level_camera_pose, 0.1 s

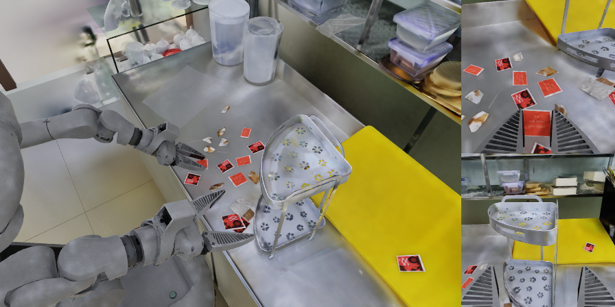R 12 665 359, 78 38 50, 53 3 -85, 119. L -103 898 689, 76 64 9, 13 -1 -99, 40. Camera 983, 0 78 63, 100 0 0
R503666340578538550553503415119 L474725422576564509513499401040

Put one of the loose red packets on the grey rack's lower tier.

L487722411577564497496500400036
